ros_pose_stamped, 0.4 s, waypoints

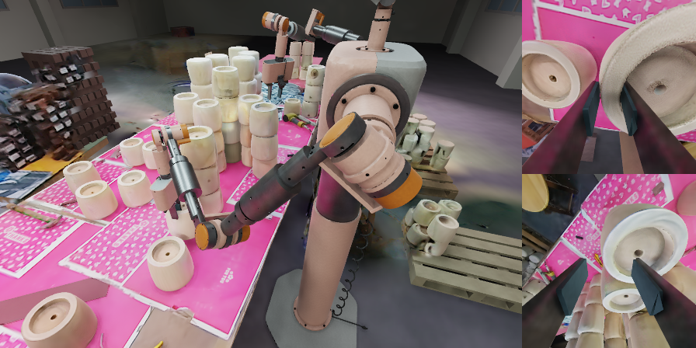R 357 -357 437, 13 -12 -98, 66 75 0, 48. L 533 247 190, -1 2 -100, 14 -99 -2, 22. Camera 53 746 806, 26 -77 -58, -95 -32 0
right_pose: {position: {x: 0.3575, y: -0.3573, z: 0.4365}, orientation: {x: 0.354, y: 0.931, z: -0.033, w: 0.083}}
right_gripper: {position: 0.0481}
left_pose: {position: {x: 0.5331, y: 0.2472, z: 0.1898}, orientation: {x: -0.997, y: -0.073, z: 0.003, w: 0.009}}
left_gripper: {position: 0.0223}

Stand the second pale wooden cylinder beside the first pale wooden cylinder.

right_pose: {position: {x: 0.3576, y: -0.3573, z: 0.4367}, orientation: {x: 0.354, y: 0.931, z: -0.033, w: 0.083}}
right_gripper: {position: 0.0485}
left_pose: {position: {x: 0.5959, y: 0.2720, z: 0.1673}, orientation: {x: -0.974, y: -0.224, z: 0.004, w: 0.007}}
left_gripper: {position: 0.0000}
